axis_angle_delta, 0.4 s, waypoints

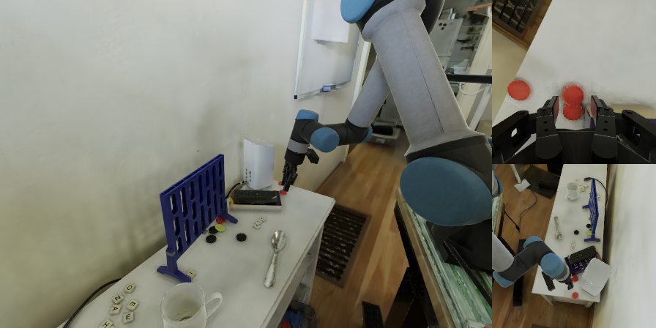R 469 -301 46, 18 7 -98, -36 93 0, 40. Camera 323 548 525, 32 -85 -42, -93 -36 1

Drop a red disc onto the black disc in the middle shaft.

position: 0.8 0.0 -2.3
